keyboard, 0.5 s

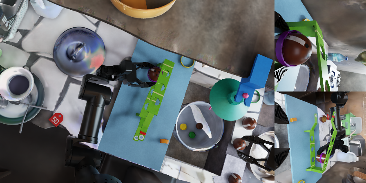R 506 924 -76, -82 44 37, 42 2 91, 48. L 207 1096 218, 96 26 2, 3 -5 -100, 60. Camera 1380, 12 98 13, 99 -12 0

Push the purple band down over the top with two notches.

R> x1 L> d23 f1 s3 x41
